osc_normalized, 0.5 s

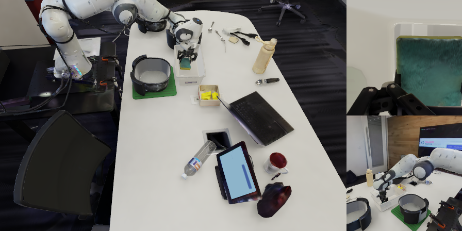R 684 141 20, -19 2 -98, 98 -9 -20, 70. Camera 443 -1034 1120, 7 55 -83, 99 -13 0

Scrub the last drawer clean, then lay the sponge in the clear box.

[0.000, -0.003, 0.000, -0.004, -0.006, 0.002, -0.99]
